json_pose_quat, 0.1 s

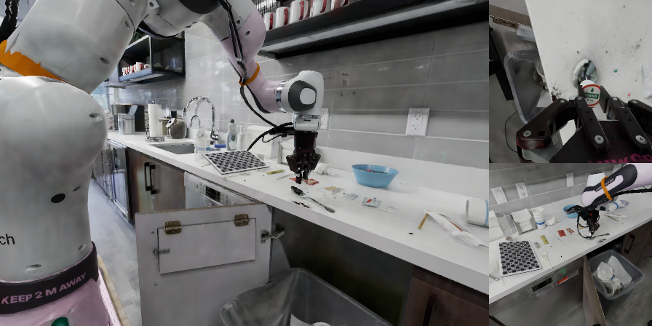R 675 51 61, -1 1 -100, 98 -18 -1, 25. Camera 12 -422 280, 63 74 -21, 76 -64 3
{"arm": {"position": [0.675, 0.051, 0.061], "rotation": [0.006, -0.767, -0.641, 0.001], "gripper": 0.025}}

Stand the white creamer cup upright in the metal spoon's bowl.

{"arm": {"position": [0.673, 0.052, 0.064], "rotation": [0.001, -0.770, -0.638, 0.001]}}
